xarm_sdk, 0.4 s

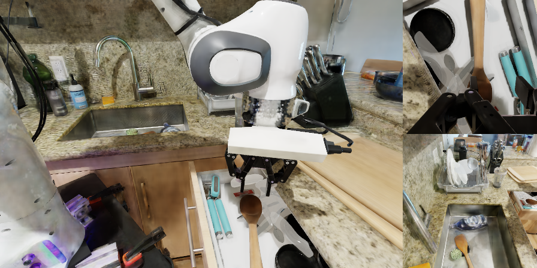R 366 -286 54, 0 0 -100, -54 84 0, 51. Camera 48 -444 366, 62 63 -46, 71 -71 -1
arm.set_servo_cartesian([366.3, -286.2, 54.1, 179.9, -0.1, -147.6])
arm.set_gripper_position(485)

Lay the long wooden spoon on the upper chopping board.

arm.set_servo_cartesian([371.3, -300.6, 19.6, 180.4, 0.1, -146.0])
arm.set_gripper_position(436)
